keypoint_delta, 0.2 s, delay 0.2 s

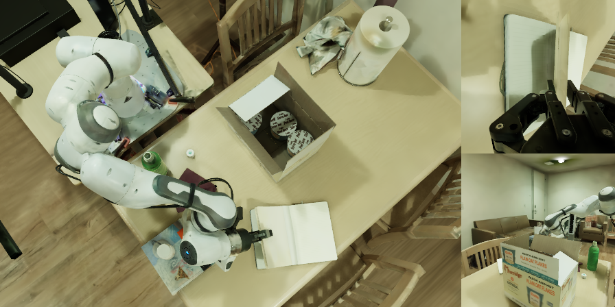R 122 1323 104, 70 68 20, 67 -73 14, 23. Camera 1401, 0 96 28, 100 0 0

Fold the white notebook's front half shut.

R503500497527474501494506494
